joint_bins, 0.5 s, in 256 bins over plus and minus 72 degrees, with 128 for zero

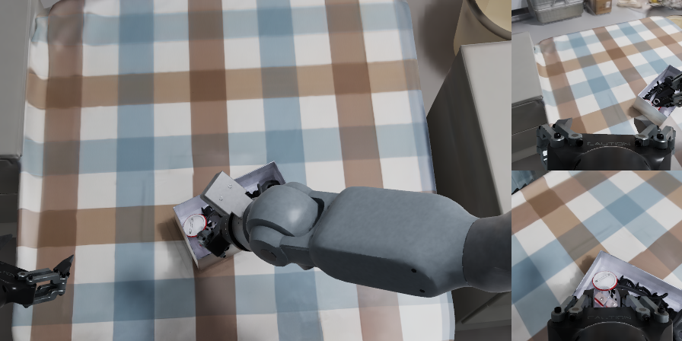R joints -5 69 -75 72 73 -25 11, 470 46 55, 29 37 -88, 79 -62 0, 31. L joints 14 -10 64 -118 -76 6 -24, 397 258 230, 62 -25 -75, -37 -93 0, 90. Camera 110 -14 1171, 38 -2 -93, -5 -100 0

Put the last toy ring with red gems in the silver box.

131 124 130 137 131 123 131 81 128 128 128 128 128 128 128 227
